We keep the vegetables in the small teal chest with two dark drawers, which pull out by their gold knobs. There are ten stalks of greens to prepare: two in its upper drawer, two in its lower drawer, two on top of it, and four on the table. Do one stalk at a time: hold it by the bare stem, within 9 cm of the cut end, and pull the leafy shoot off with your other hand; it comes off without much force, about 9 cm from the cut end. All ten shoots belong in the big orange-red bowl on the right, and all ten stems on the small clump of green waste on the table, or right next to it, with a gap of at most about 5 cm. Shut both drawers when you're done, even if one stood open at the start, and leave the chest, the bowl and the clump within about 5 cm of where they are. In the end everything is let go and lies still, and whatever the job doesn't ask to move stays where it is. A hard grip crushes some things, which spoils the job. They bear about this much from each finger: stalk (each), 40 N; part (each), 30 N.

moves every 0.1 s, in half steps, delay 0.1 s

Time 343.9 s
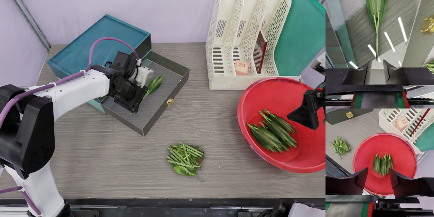C559 R592625320454568557579502562071 L471669348522592532583500444034

L506512509
L504512507
L504512507
L503514505
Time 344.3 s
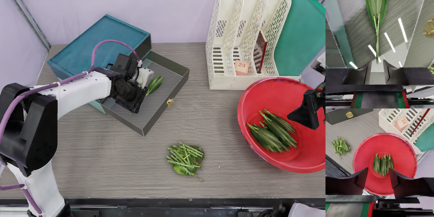C559 R592625320454568557579502562071 L472671349523592533583500444034

L503514505
L503510503
L503506503
L503504503
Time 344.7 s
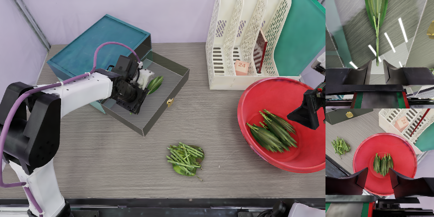C559 R592625320454568557579502562071 L472673350523592533583500444034

L503504503
L503504503
L503504503
L503504503
L503504503
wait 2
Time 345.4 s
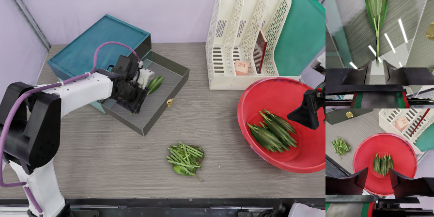C559 R592625320454568557579502562071 L472673350523591534583500444034

L500504498
L500504498
L500504498
L500504498
L498504499498498500492
L498504499498498500492
L500504498498498500484
L499504496498498500484
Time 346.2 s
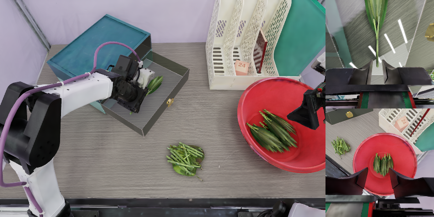C559 R592625320454568557579502562071 L473673351524591534583500444025

L497502495498498500485
L497502495498498500491
L497502495
L497504495
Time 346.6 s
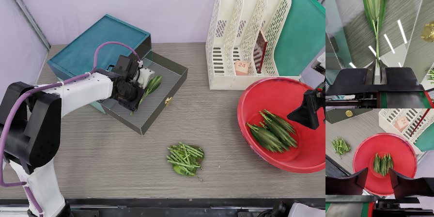C559 R592625320454568557579502562071 L473673351524591535583499444007

L497504495
L497502495
L497504495
R483494496504492499500 L497492495500500500506
R464488495508484498500 L497480495
R440482492512474499500 L497450495504500499500
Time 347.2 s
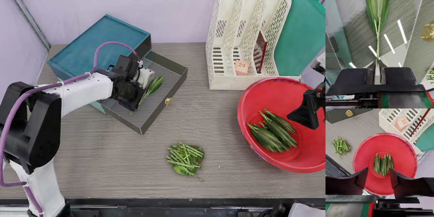C559 R591626320453568556578502563071 L473673351524591535583499444006

R427472488518468498500 L497420495507500496500
R441472488518474498500 L497418495509500496500
R448472488516476500500 L497390497511500495500
R452476489515478500500 L501364504515500492500
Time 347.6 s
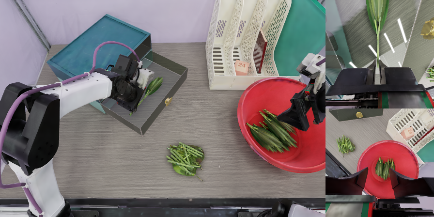C559 R582623319447566554568496573071 L472671349523591533583499444006

R446478489513476501500 L504344509516500492500
R454480489511480501500 L505356513518500491500
R451476487513478501500 L504354507517502494500
R447476487515476502500 L499360496513506495500
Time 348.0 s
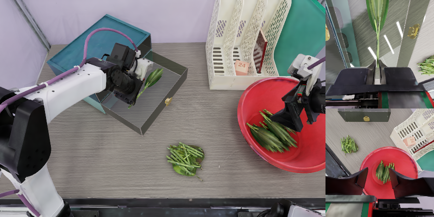C559 R576622319443564551561493579071 L473659351525590537583500444006

R443476486515474502500 L499360494512508497500
R430472485517470502500 L501360489516522500500
R424468486519468501500 L504366483521536503500
R418466488521464501500 L507376471526548506500
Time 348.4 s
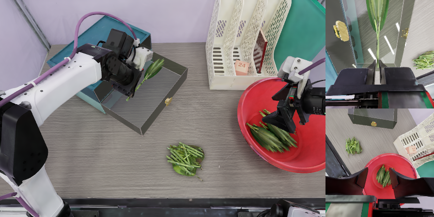C559 R567620317437562546551488585071 L473648352525589538581502441006

R419464489523464500500 L517380461526556506500
R419466491525464500500 L531388451528560505500
R420466493525464500500 L538392447530562505500
R421468497525466500500 L542404444530562503500
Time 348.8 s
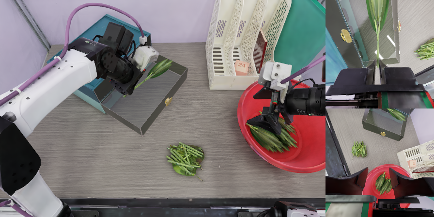C559 R553616315428559536531481593071 L475639347529588538563512423006

R426470500525468500500 L538416439528562503500
R433476504523472500500 L537434433524562506500
R440482509522474499500 L536446431521562509500
R450492515516486500500 L536450431518562508500
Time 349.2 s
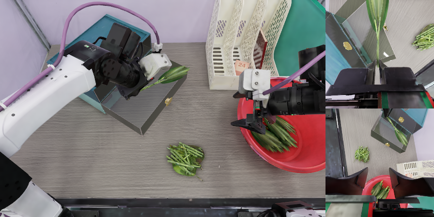C559 R542614313423557528515474595071 L481634341535586537542521412006

R457500519512494499500 L535448433518560506500
R474504521510500498500 L522450447515546502500
R485508522506506499500 L518448450513542501500
R491508523504508499500 L515450455513538501500
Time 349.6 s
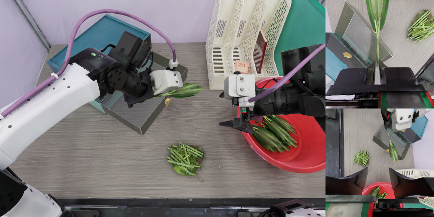C559 R534615314420555525508468595071 L486633334538587532516527405006

R491510521502508500500 L517452452510536499500
R492508518502506500500 L515450455510532498500
R494508518502506500500 L512450458509528496500
R496508517504506499500 L509450463509526496500
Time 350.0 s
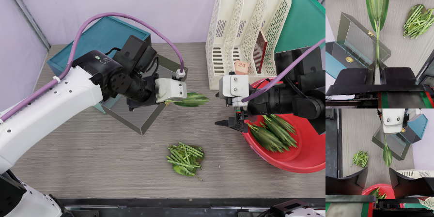C559 R533617315420555525508469595071 L489632331539588528502529404006

R496508516503506497500 L509452463509524496500
R494508516501506498500 L511452460507524496500
R496504516502506500500 L509452463507522494500
R500504516502508500500 L506452467506518492500
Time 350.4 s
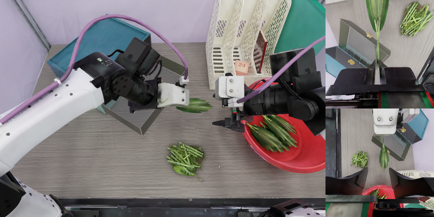C559 R531618315420555525508468594071 L490632328539588526495530405006

R503502514502506500500 L502452475506514490500
R503498512502506500500 L500450477506510490500
R502498510502506500500 L500452477506508490500
R502498510502506500500 L500452477506508490500
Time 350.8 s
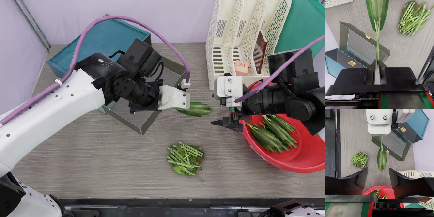C559 R531619316420555526509468594071 L490632328540588525491530405006

R502498510 L501454479506506490500
R501498506 L500466485504506493500
L500484494
hold
